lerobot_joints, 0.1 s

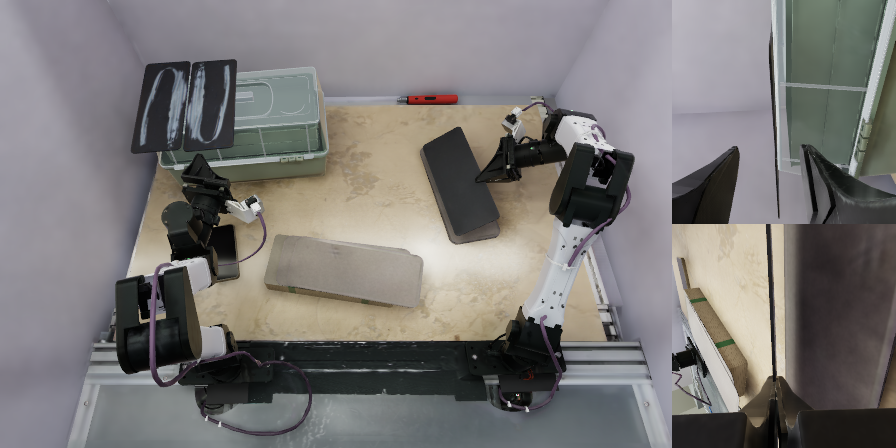R joints -18 135 106 -69 -58 -22, 419 -295 86, 20 83 -52, 9 -54 -84, 2. L joints 11 76 19 59 22 90, 385 343 214, 98 -20 -1, -1 1 -100, 47. Camera -177 51 966, 48 1 -88, -3 -100 -3
{"right_j1.pos": -18.0, "right_j2.pos": 134.6, "right_j3.pos": 106.1, "right_j4.pos": -69.0, "right_j5.pos": -57.8, "right_j6.pos": -21.7, "right_grip.pos": 2, "left_j1.pos": 11.0, "left_j2.pos": 76.5, "left_j3.pos": 18.8, "left_j4.pos": 59.2, "left_j5.pos": 22.2, "left_j6.pos": 90.1, "left_grip.pos": 51}

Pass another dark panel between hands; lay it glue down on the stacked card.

{"right_j1.pos": -18.3, "right_j2.pos": 135.7, "right_j3.pos": 105.2, "right_j4.pos": -67.4, "right_j5.pos": -57.8, "right_j6.pos": -22.4, "right_grip.pos": 0, "left_j1.pos": 11.0, "left_j2.pos": 76.5, "left_j3.pos": 18.8, "left_j4.pos": 59.2, "left_j5.pos": 22.2, "left_j6.pos": 90.1, "left_grip.pos": 52}
